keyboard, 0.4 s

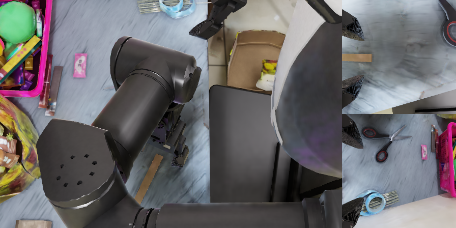R 41 850 488, -54 84 2, 5 1 100, 92. L -30 940 186, -8 98 -18, 90 0 -43, 68. Camera 966, 0 96 29, 100 0 0

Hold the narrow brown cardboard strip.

L> a1 f10 s2 x1
